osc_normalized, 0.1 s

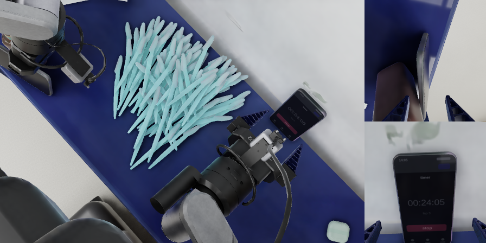R 449 -33 108, 94 0 -35, 0 -100 0, 95. L 171 403 143, -26 11 -96, -94 -24 22, 40. Camera 199 -1 1021, 12 13 -98, 73 -68 0

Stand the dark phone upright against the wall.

[-0.027, -0.002, 0.014, 0.000, 0.000, 0.000, -0.86, 0.000, 0.000, 0.000, 0.000, 0.000, 0.000, 0.22]
